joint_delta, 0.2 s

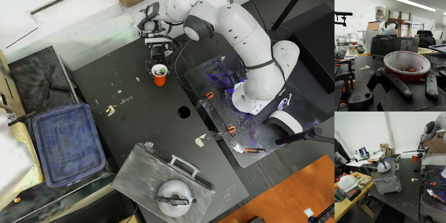R joints -64 59 -7 -92 54 62 17, 337 -295 134, 42 90 11, 91 -42 1, 68. Camera 537 122 1187, -13 -23 -97, -87 50 0

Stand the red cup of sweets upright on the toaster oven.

R501497501491501503498501
